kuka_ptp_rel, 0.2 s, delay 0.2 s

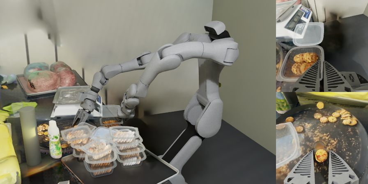R joints -32 -34 -50 -51 35 -43 26, 501 -267 21, 53 27 -81, 45 -89 0, 49. L joints -15 2 148 -82 -87 -12 -13, 222 -199 48, 4 -67 -74, -99 10 -14, 9. Base. Camera 581 1455 859, -25 -90 -34, -96 27 0

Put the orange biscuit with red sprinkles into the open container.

R: PTP_REL {A1 0.13, A2 0.03, A3 0.03, A4 -0.16, A5 0.00, A6 0.17, A7 0.04}
R: GRIP(49.6)
L: GRIP(5.3)
